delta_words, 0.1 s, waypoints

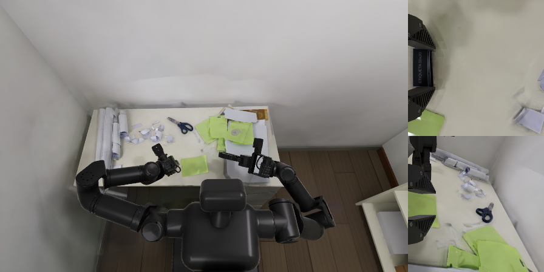R 80 1136 506, -77 45 44, 60 74 29, 34. L -219 1261 474, -10 98 18, 86 0 51, 60. Camera 1278, -2 88 48, 100 2 0

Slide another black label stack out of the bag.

R up 1 tipaway 0 open 1 L away 1 cw 1 close 14
